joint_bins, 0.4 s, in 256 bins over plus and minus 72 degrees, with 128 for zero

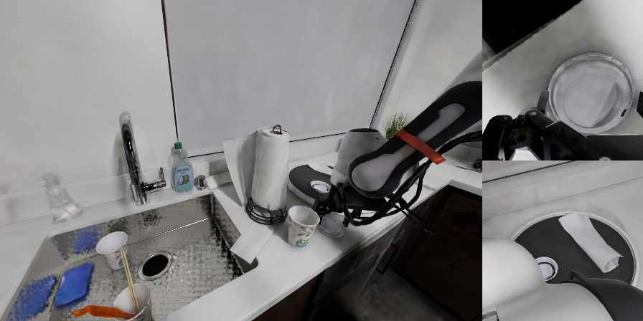R joints 7 8 1 -147 -1 156 36, 443 61 23, -1 0 -100, 46 89 -1, 88. Camera 143 555 473, 83 -36 -42, -38 -92 5

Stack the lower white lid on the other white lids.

122 119 122 137 129 110 115 255
